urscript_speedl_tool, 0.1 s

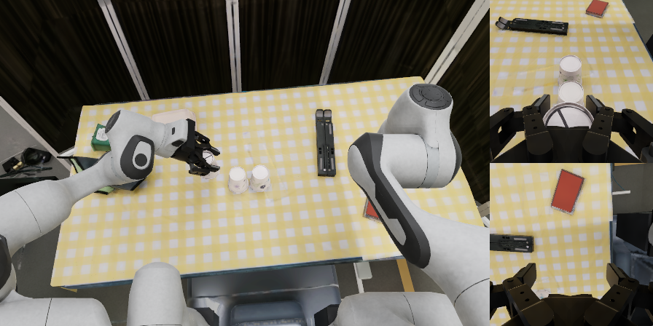R 301 808 388, -1 100 2, -1 2 -100, 85. L -115 950 517, 72 70 3, 4 0 -100, 47. Camera 1121, -2 88 47, 100 2 0

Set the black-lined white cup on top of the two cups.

speedl(in_tool([0.000, 0.000, 0.000, 0.00, 0.00, 0.00]), a=5) # right
rq_move(0) # right
speedl(in_tool([0.104, 0.004, 0.085, 0.00, 0.00, 0.00]), a=5) # left
rq_move(114) # left
